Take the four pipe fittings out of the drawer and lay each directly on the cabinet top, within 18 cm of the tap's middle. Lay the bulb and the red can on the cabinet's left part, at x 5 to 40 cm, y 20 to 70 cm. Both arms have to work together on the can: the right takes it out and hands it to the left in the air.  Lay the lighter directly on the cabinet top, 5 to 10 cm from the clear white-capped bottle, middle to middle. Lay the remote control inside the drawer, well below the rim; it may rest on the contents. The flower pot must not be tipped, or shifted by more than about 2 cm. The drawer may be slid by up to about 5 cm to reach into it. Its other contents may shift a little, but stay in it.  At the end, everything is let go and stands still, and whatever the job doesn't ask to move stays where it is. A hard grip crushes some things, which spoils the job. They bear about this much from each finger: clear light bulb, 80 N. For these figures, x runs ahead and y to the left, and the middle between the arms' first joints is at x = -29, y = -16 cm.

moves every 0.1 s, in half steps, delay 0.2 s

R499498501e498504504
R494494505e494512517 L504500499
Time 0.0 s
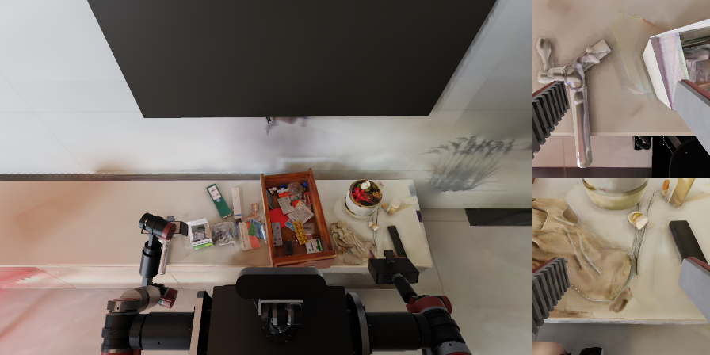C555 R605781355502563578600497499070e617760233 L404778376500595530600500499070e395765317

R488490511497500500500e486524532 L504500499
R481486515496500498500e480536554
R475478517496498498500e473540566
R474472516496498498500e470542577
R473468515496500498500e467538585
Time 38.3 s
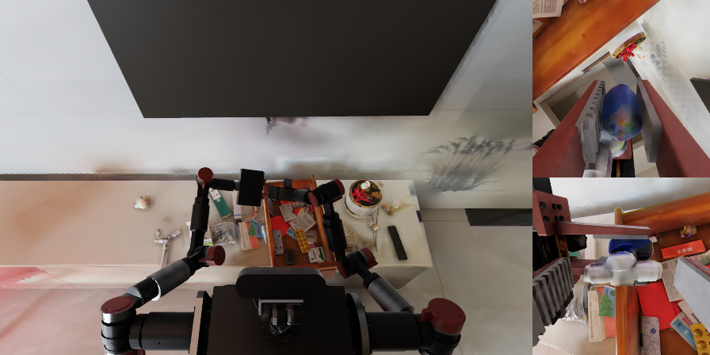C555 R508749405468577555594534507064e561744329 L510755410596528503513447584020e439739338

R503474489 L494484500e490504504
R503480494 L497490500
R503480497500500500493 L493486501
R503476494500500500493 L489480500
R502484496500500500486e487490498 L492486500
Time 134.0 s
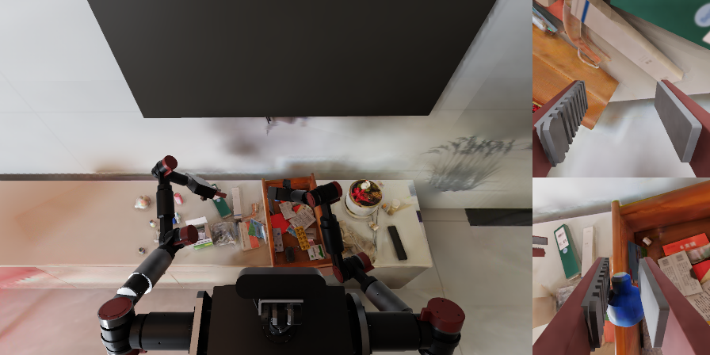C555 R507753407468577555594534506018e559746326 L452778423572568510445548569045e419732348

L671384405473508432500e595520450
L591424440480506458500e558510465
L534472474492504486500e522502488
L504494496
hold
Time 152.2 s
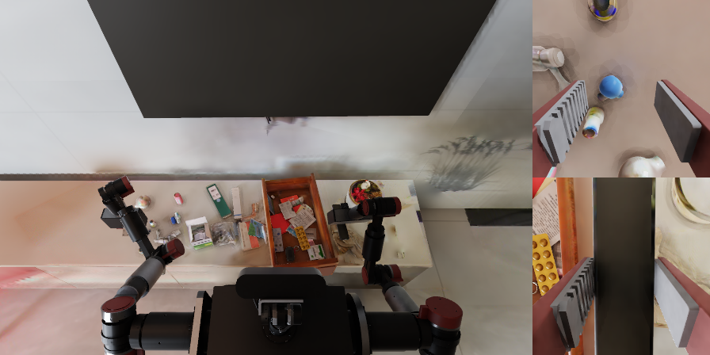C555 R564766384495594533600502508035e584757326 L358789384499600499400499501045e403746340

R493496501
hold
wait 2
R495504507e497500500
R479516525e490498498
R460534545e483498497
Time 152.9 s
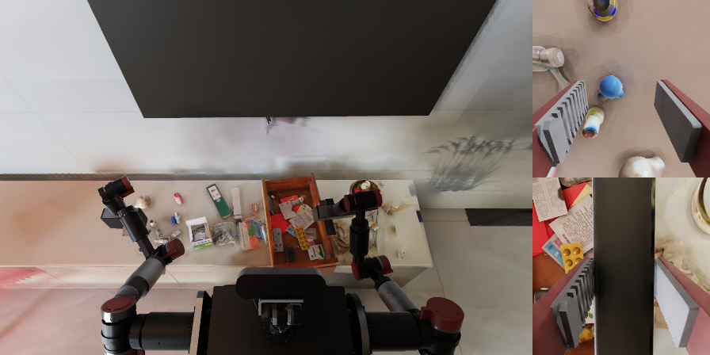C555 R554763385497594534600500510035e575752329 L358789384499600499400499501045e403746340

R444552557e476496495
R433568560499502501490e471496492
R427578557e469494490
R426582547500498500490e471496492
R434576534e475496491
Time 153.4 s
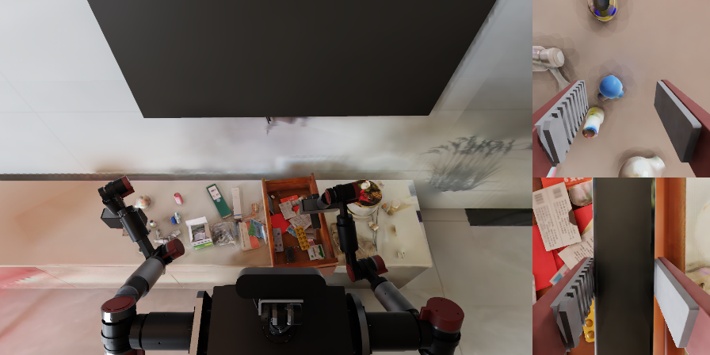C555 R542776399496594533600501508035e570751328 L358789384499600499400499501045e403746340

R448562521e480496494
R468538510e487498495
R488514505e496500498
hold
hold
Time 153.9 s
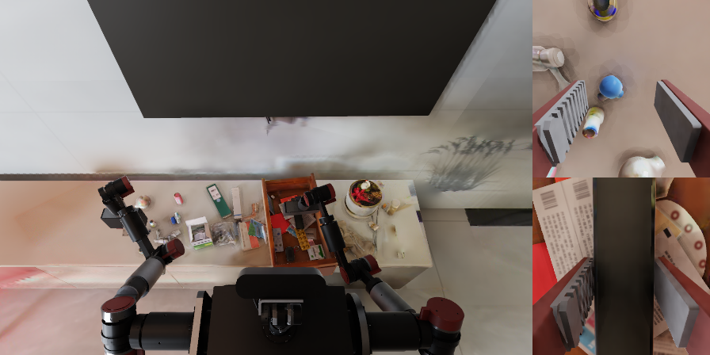C555 R529792405497594533600501509035e565750326 L358789384499600499400499501045e403746340

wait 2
R500512500501498499490
R500524500
R500524497
R500518500
R500516500
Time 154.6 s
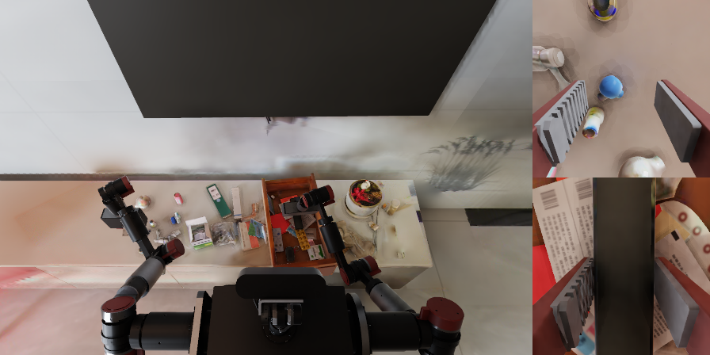C555 R528794406496594534600501509035e565751325 L358789384499600499400499501045e403746340

R500510500500500500519
R501504499500500500519
R501502499500500500512
hold
hold
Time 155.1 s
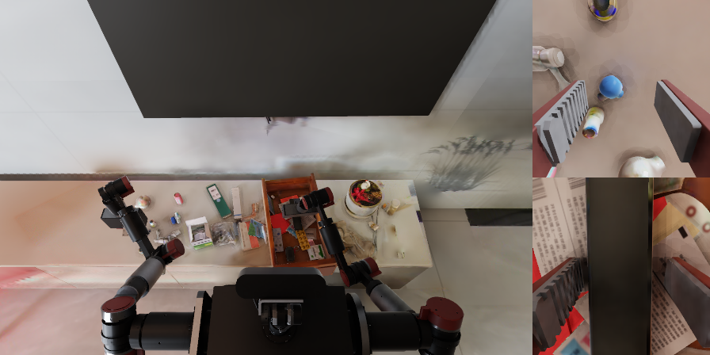C555 R528797406496594534600500510052e565752324 L358789384499600499400499501045e403746340

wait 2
R500488500
R499476499
R500470500
R500478500
R499482501500500500490
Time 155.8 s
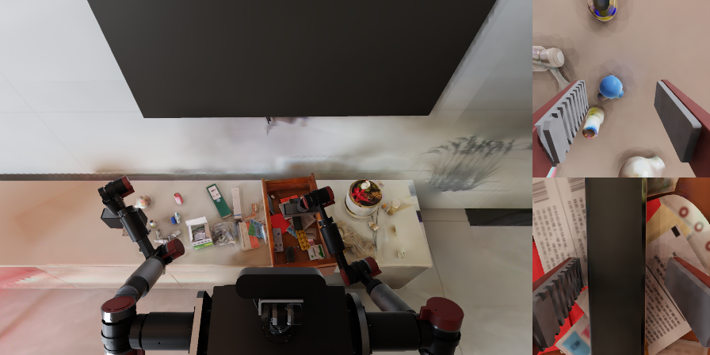C555 R529794406497594534600500509052e565751325 L358789384499600499400499501045e403746340

R500480500500500500490
R500474500500500500481
R500472500500500500481
R499478501501500499481
R499490501501500499481
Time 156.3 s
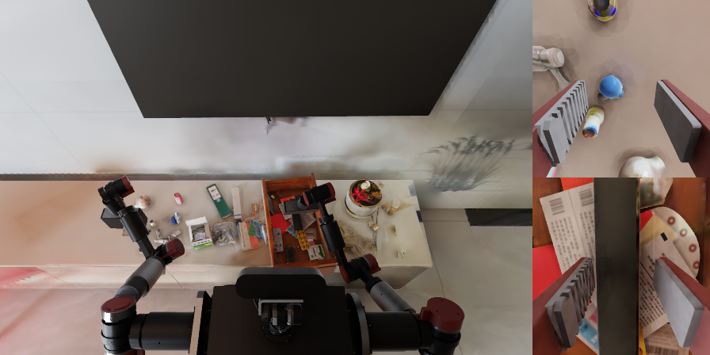C555 R529788405497594534600500509034e565749327 L358789384499600499400499501045e403746340

R500498500500500500484
R500500500500500500492
hold
hold
hold
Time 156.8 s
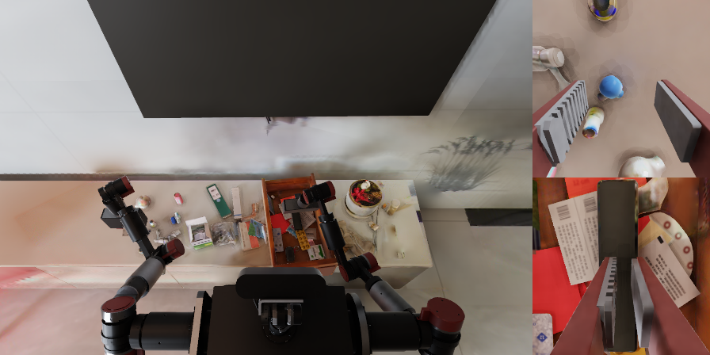C555 R529786406497594534600500509009e564748327 L358789384499600499400499501045e403746340

R502506487494498500500e500500500
R507520455482494495500e499500499
R513532411466490490500e497500497
R517534378452486487500e494500497
R522528354443482485500e493500495
R526512345441480486500e492500494
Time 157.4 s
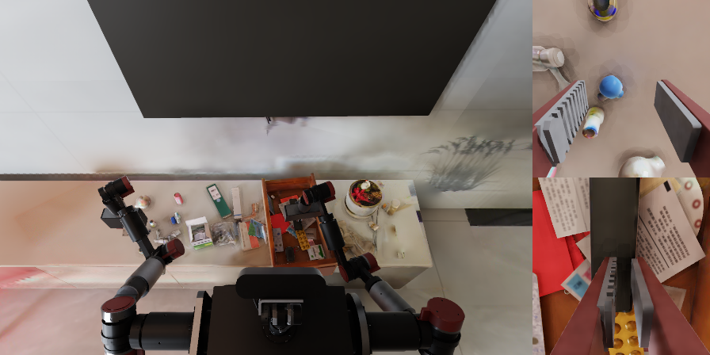C555 R531791392501599517599496515009e564749327 L358789384499600499400499501045e403746340

R527494350442480488500e493502493
R525480368447482489500e493500495
R519476400458486493500e494500497
R511482441475492496500e497500497
R504492477490498498500e499500499
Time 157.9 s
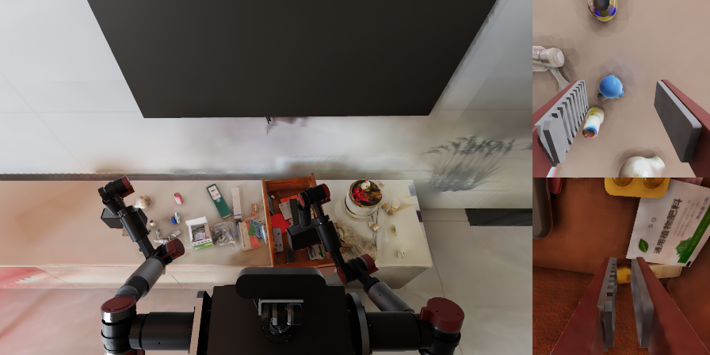C555 R538791355514594468594498534009e562749326 L358789384499600499400499501045e403746340

R502498496
hold
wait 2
R500508497496502498500
R502514493492502497500
R502514493490502498500
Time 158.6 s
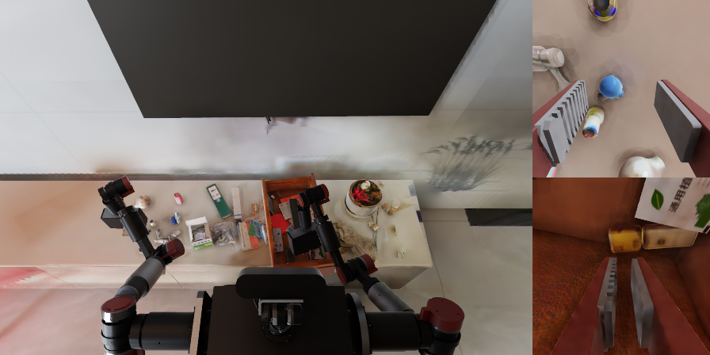C555 R539790349516590460593500536009e562748326 L358789384499600499400499501045e403746340

R500514494492504497500
R502512496492504497500
R502510496493502498500
R500510497494502497500
R499506499
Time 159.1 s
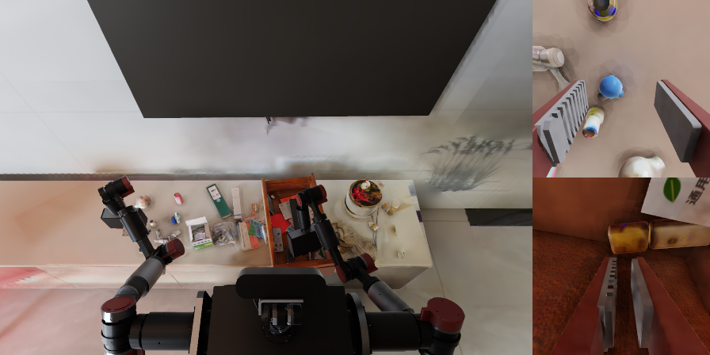C555 R539793347517586452594500534009e562747326 L358789384499600499400499501045e403746340

R501504499
R501506499
R501508499
R501508499
R500506497
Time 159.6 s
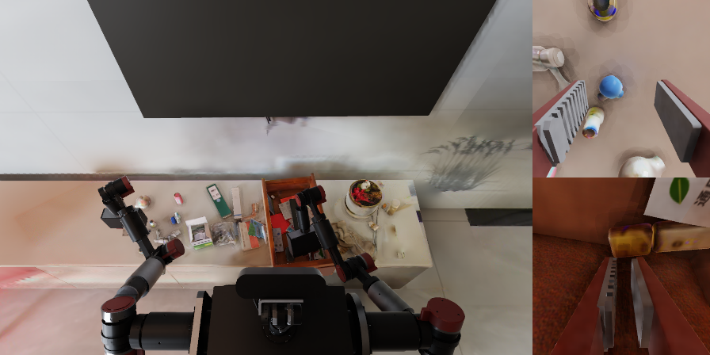C555 R539795347517585450594500533009e562747327 L358789384499600499400499501045e403746340

R501506499
R503508497
R503508497
R501504499
R500504500
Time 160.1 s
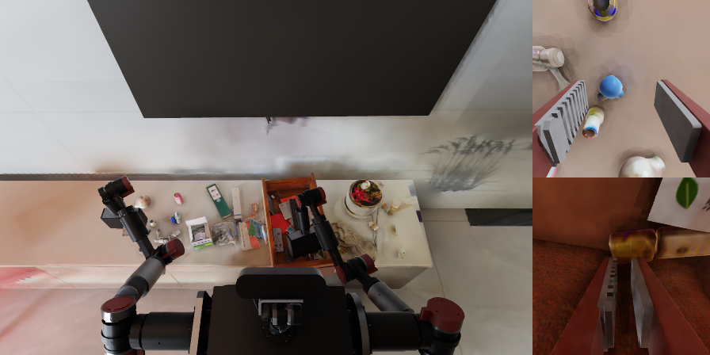C555 R539796347517585450595500533009e562748326 L358789384499600499400499501045e403746340

R499506499
R500508497
R501508499
R501504499
Re492500494
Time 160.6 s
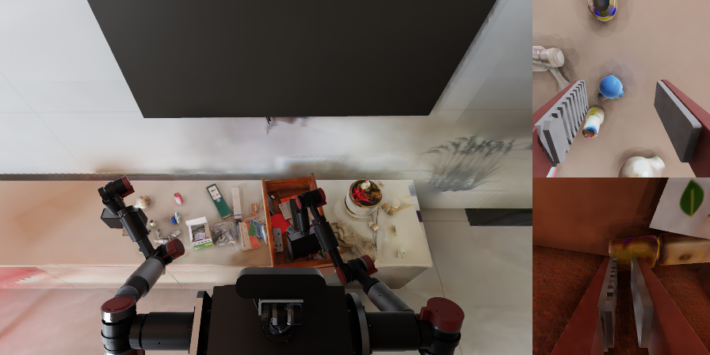C555 R539798347517585451595500532009e562749325 L358789384499600499400499501045e403746340

Re492498494
hold
hold
hold
hold
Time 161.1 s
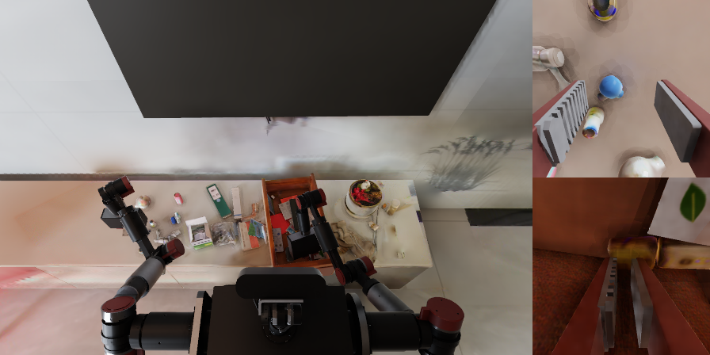C555 R539798347517585451595500533009e561749325 L358789384499600499400499501045e403746340

R500502500
hold
R497502503500506500500
R496502504500510500500
R493500507500516500500
R491500511500520500500
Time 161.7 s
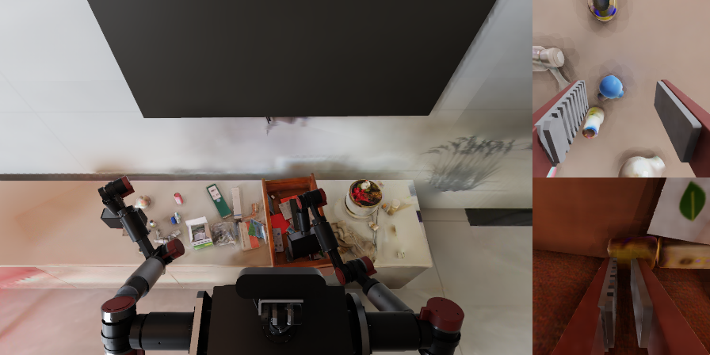C555 R539798346516585450595500530009e561748325 L358789384499600499400499501045e403746340

R488500514500524500500
R487500515501530499500
R485502516500532497500
R485502516499532499500
R487500518500532500500
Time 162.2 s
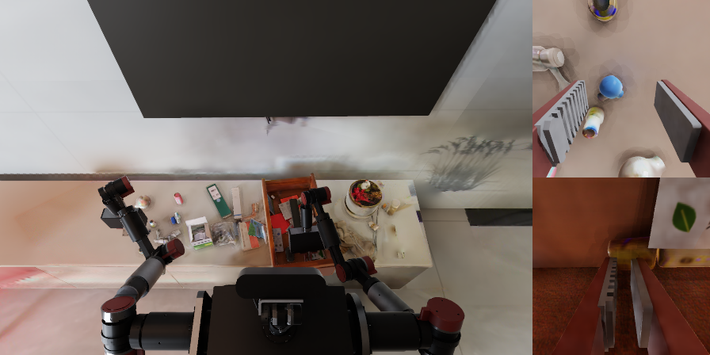C555 R536798349505584447600498507009e562747326 L358789384499600499400499501045e403746340

R487500518501532499500
R487502518501532499500
R487502518501532499500
R487502518500532497500
R485500516499532499500
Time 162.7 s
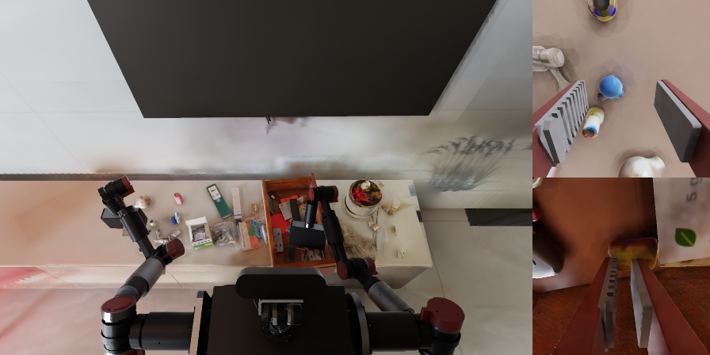C555 R533798353490584447597496476009e562746328 L358789384499600499400499501045e403746340

R487500515500530500500
R488502517501528499500
R493502510501518499500
R497492506500506500500
R500484503
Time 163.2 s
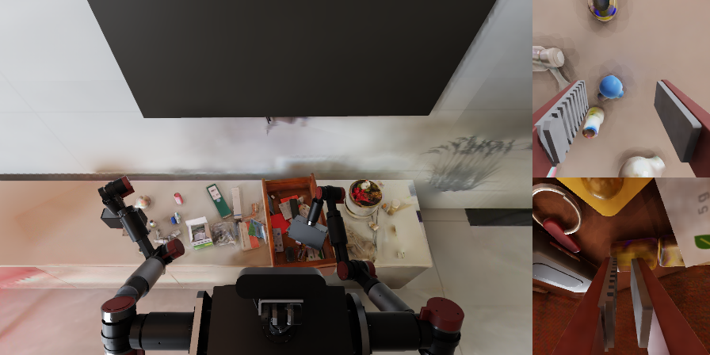C555 R529798357477584451587495451009e563747327 L358789384499600499400499501045e403746340

R501478501500500500528
R500474500500500500528
R500472500500500500519
R500472500501500499507
R499484501
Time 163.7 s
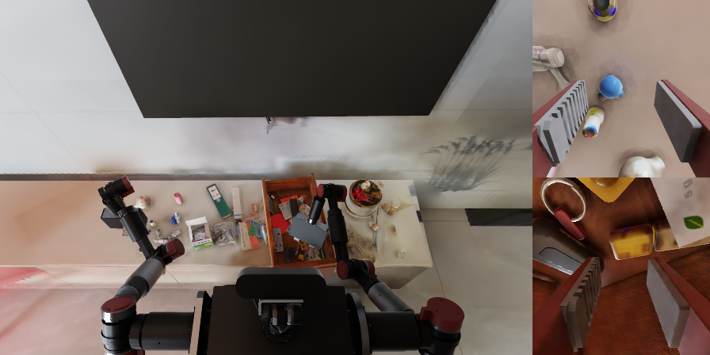C555 R529794357477584451586495450033e562746327 L358789384499600499400499501045e403746340

R499494501
hold
hold
R500500500501498501500e500500500
R497500500503492503500e499498501
R494500500504482504500e497496503
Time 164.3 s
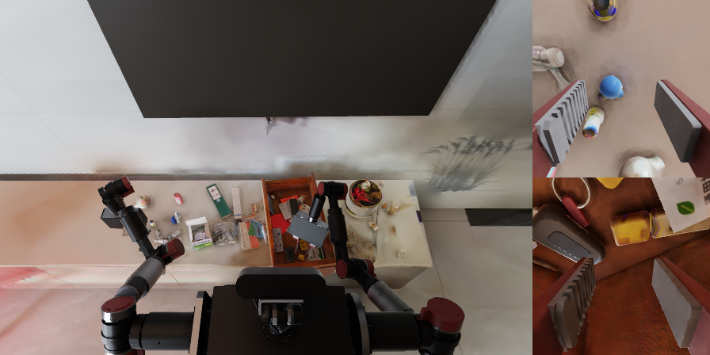C555 R529791357477585452586495449036e561745328 L358789384499600499400499501045e403746340

R493500498508470506500e494492503
R490500498510462507500e491492503
R487500498511456509500e491490505
R487500498511450509500e491488505
R489500497511446509500e488486505
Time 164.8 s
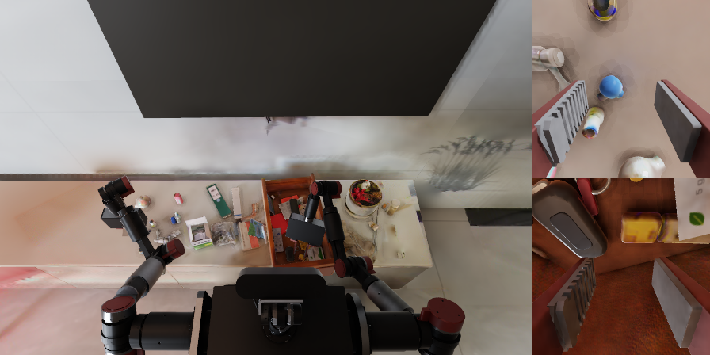C555 R528791357484586452596502472036e560744329 L358789384499600499400499501045e403746340

R493502498510442507500e488486505
R493504498507440507500e488484505
R494504500507440507500e488484505
R499504501505438506500e487486504
R501504501503438506500e488484505
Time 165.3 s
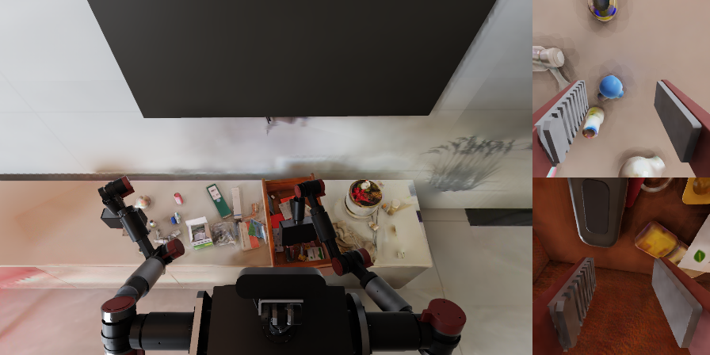C555 R525792356502590456596511526036e557740330 L358789384499600499400499501045e403746340

R504502504501442504500e488486505
R507504505499444501500e490486504
R508504506499448501500e490486504
R510502507497454500500e491488503
R510502507496458498500e493488504
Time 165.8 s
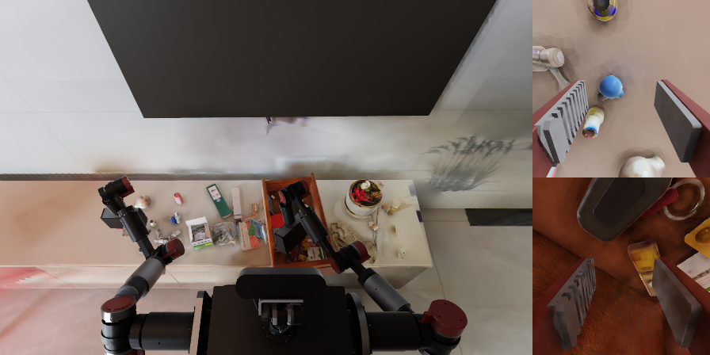C555 R526793357521591463567514573036e554736331 L358789384499600499400499501045e403746340

R507500507496464501500e494490503
R507500507497472500500e496494501
R507502505497480500500e496494501
R503500503497488500500e497496500
Re499496501
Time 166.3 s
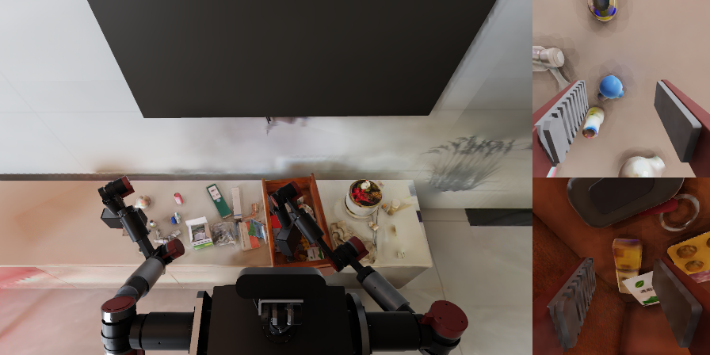C555 R529793358532589469539517590036e553734332 L358789384499600499400499501045e403746340

hold
hold
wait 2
R506510495
R512520489497498503500
R513524488494498503500
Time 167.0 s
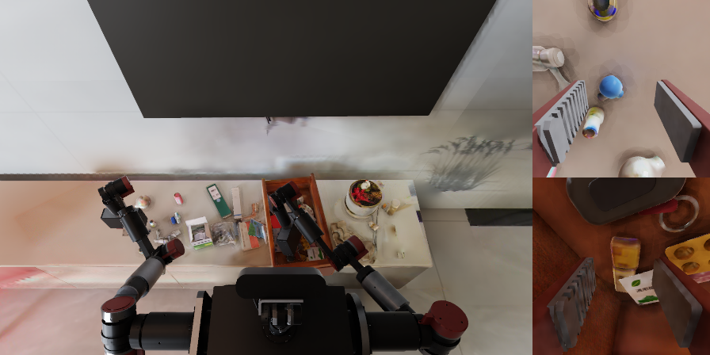C555 R529793359533589470536518592036e553734332 L358789384499600499400499501045e403746340

R510516493
R507516493
R509522492
R507518493
R506512495
